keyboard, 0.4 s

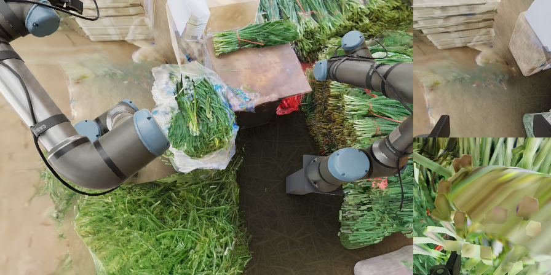R 752 1037 658, 60 80 1, -2 0 100, 69. L -450 669 664, 3 88 47, 100 1 -8, 87. Camera 1099, 1 95 32, 100 -1 0

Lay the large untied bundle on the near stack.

R> f2 w1 z19
